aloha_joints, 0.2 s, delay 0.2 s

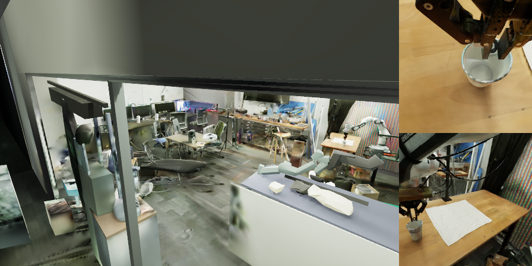R joints 30 24 0 -100 -1 123 41, 564 326 133, -1 -1 -100, -18 -98 1, 14. Camera 66 5241 1471, 65 -70 -29, -73 -68 0
[0.525, 0.424, 0.001, -1.750, -0.020, 2.155, 0.716, 0.16]

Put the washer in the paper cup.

[0.526, 0.480, 0.001, -1.781, -0.022, 2.257, 0.717, 0.00]
